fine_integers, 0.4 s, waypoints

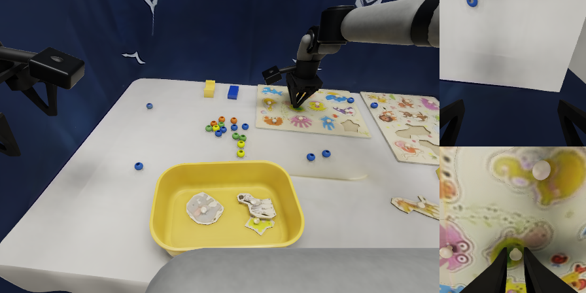R 600 -160 20, 0 0 -100, 100 8 0, 16. L 304 341 179, -4 0 -100, -100 -1 4, 90. Base. Camera 61 61 390, 70 0 -72, 0 -100 0
59975,-15990,1962,-21321,-23072,-75,1602,30431,34072,17946,22081,-21956,-348,8955,0,0,0

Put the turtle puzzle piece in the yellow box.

60070,-16035,2192,-21388,-23075,-94,0,30440,34092,17958,22102,-21960,-351,8955,0,0,3
